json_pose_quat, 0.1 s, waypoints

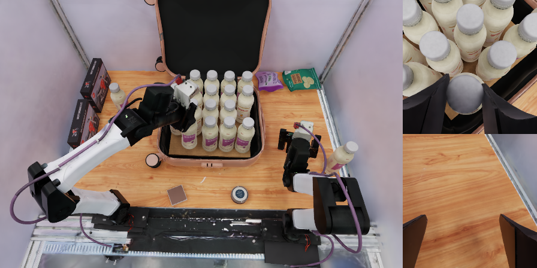R 339 -349 92, 92 -32 -24, -27 -94 20, 87. L 292 73 267, 67 -53 -52, -63 -78 -1, 39. Camera -189 -25 961, 51 6 -86, 10 -100 -2
{"right": {"position": [0.339, -0.349, 0.092], "rotation": [0.165, 0.787, -0.047, 0.593], "gripper": 0.087}, "left": {"position": [0.292, 0.073, 0.267], "rotation": [0.160, 0.821, -0.294, 0.462], "gripper": 0.039}}

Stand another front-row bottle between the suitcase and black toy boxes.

{"left": {"position": [0.290, 0.093, 0.407], "rotation": [0.190, 0.760, -0.263, 0.564], "gripper": 0.024}}
